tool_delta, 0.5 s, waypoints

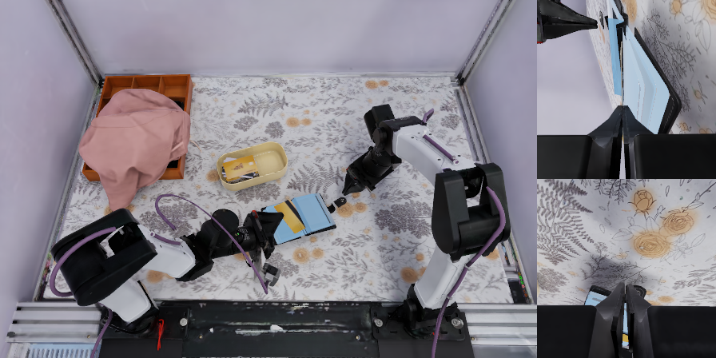R 186 895 481, -21 98 7, 62 19 -76, 3. L 12 883 397, 88 35 32, -31 94 -17, 0. Camera 964, -1 87 50, 100 2 0

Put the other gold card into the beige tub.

R468493440527494451504 L499495475501514489499
